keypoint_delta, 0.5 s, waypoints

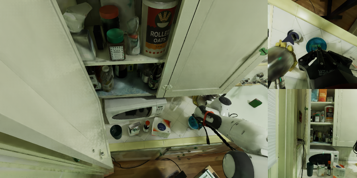R 527 986 367, 0 100 -1, -89 0 -45, 4. Camera 1088, 1 82 57, 100 -1 0

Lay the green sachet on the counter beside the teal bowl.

R435506500491500503506500497
